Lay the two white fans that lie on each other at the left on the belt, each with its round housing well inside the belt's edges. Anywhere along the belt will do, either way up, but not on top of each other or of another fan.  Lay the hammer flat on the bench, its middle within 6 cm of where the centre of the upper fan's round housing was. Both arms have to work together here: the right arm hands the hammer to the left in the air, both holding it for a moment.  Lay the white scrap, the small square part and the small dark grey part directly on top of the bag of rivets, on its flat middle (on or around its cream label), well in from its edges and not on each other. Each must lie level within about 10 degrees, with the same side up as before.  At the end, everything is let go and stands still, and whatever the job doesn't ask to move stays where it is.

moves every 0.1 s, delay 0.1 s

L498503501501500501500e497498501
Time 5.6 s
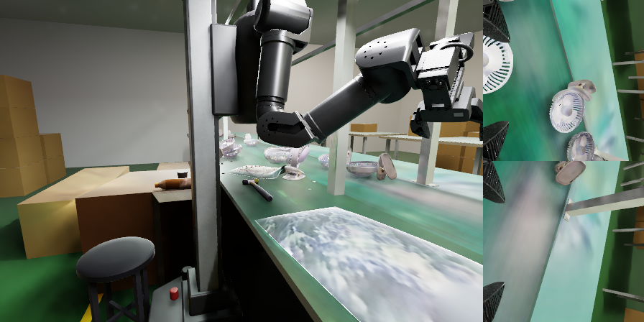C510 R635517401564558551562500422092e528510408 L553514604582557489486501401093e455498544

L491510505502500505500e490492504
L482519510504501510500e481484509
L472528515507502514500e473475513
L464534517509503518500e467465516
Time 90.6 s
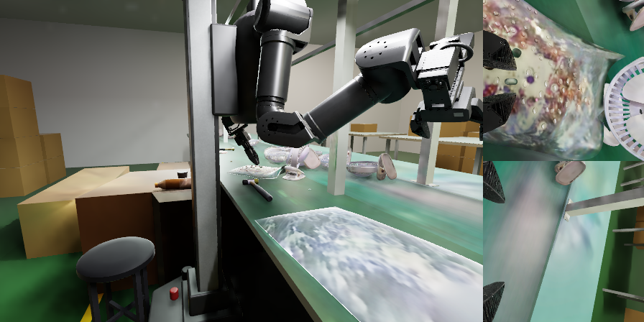C510 R635517401564558551562500422092e528510408 L522557539551585487475500403028e443440586

hold
hold
R497502501498498500500e497499498
R490507504494493500500e488497491
R479513509489486501500e476494482
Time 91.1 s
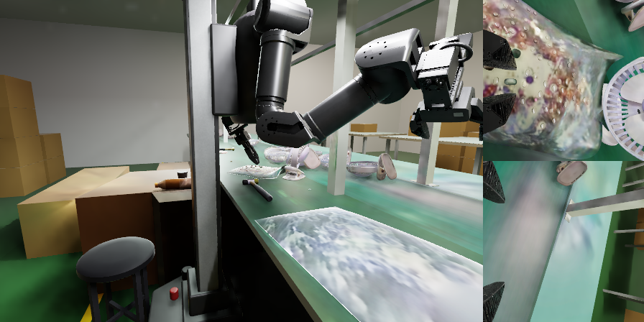C510 R635518401563559551564498423092e526509406 L522556539551585487475500403029e443439586

R467520514485480502500e465489474
R455526521483474502500e457483469
R444530527484470503500e453476466
R434530532487467504500e453470464
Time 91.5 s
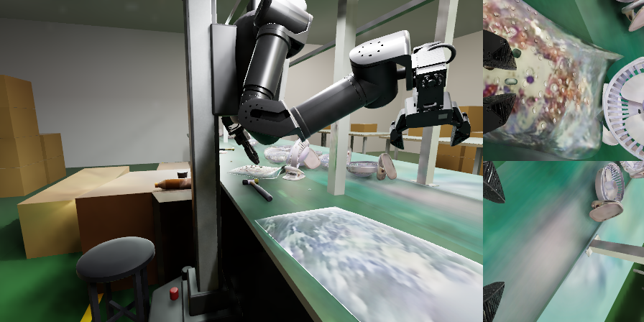C510 R621525409545570555585484450092e514504396 L522556539551585487475500403029e443439586

R426527534490465504500e457465465
R422523534494467505500e462462468
R423517532498470506500e469462471
R430511528501475506500e476465476
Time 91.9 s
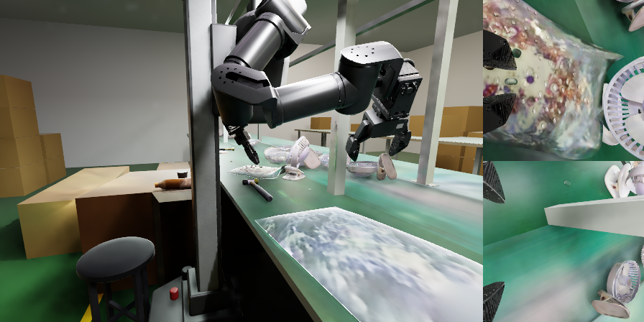C510 R592534423514578561599484497092e498491383 L522556539551585487475500403029e443439586

R444506520502481505500e483472483
R464502512502489503500e490483490
R485501505501496501500e496492496
R496501501
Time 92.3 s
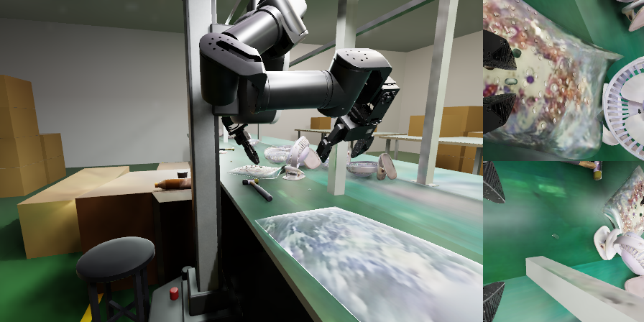C510 R573536431496577564597489519092e491482377 L522556539551585487475500403029e443439586

hold
hold
hold
R496504502501499501500e499499499
R484515506503498503500e495497501
